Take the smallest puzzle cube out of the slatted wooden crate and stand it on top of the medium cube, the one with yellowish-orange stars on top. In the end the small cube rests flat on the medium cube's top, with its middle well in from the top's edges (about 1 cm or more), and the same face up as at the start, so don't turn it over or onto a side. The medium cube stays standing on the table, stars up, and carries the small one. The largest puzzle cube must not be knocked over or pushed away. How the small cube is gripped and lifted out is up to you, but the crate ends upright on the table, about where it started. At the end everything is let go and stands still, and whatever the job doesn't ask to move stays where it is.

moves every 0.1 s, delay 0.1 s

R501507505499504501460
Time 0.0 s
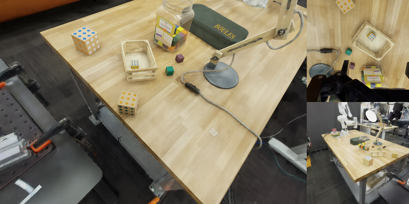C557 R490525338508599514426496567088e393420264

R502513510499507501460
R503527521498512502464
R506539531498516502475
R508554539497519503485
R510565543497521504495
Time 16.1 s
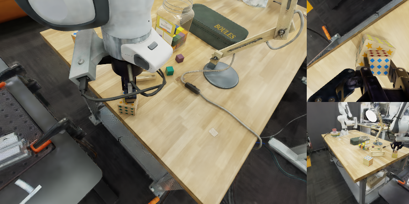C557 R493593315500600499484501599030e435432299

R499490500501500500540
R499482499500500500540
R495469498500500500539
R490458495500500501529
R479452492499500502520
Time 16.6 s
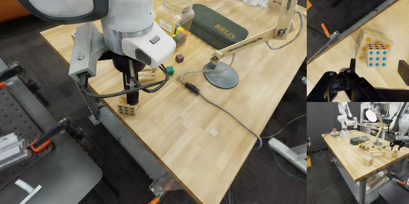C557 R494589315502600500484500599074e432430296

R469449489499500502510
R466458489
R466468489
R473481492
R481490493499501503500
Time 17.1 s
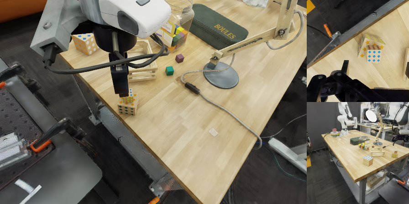C557 R488575313502600501483499599088e418422285

R488496495498501503500
R493499496498501503500
R495500496498501502500
R495501496497501502500
R496500497498501502500
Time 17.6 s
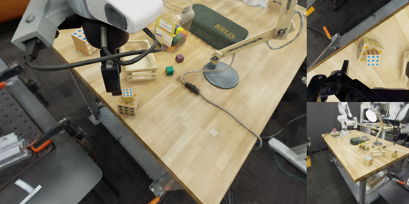C557 R485573312501600502484499599088e414421282

R497499498
hold
hold
hold
hold
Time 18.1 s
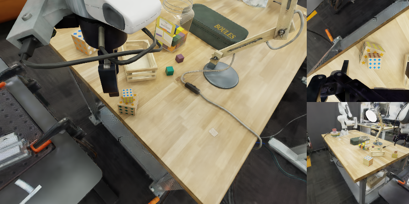C557 R484573311500600500484500599088e414421281

hold
hold
hold
hold
hold
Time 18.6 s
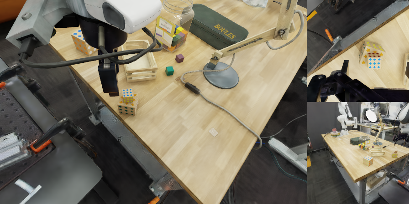C557 R484573311500600500484500599088e414421281

hold
hold
hold
hold
hold
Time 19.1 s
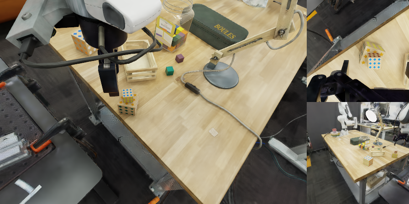C557 R484573311500600500484500599088e414421281

hold
hold
hold
hold
hold
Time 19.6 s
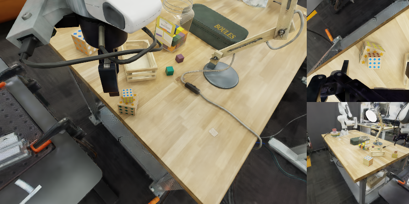C557 R484573311500600500484500599088e414421281

done
